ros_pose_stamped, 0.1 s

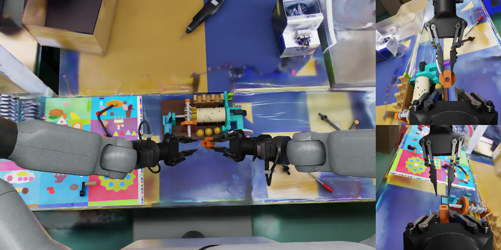R 340 -54 158, 21 72 -67, 95 2 32, 18. L 336 -4 164, 24 -71 -66, -94 0 -34, 27. Camera 136 23 1135, 26 -1 -96, -3 -100 0
right_pose: {position: {x: 0.3402, y: -0.0537, z: 0.1577}, orientation: {x: -0.591, y: -0.695, z: -0.373, w: 0.168}}
right_gripper: {position: 0.0178}
left_pose: {position: {x: 0.3360, y: -0.0038, z: 0.1641}, orientation: {x: 0.596, y: -0.690, z: 0.382, w: 0.153}}
left_gripper: {position: 0.0267}

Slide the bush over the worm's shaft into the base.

right_pose: {position: {x: 0.3402, y: -0.0537, z: 0.1577}, orientation: {x: -0.590, y: -0.696, z: -0.373, w: 0.169}}
right_gripper: {position: 0.0000}
left_pose: {position: {x: 0.3401, y: 0.0276, z: 0.1669}, orientation: {x: 0.618, y: -0.673, z: 0.372, w: 0.161}}
left_gripper: {position: 0.0268}
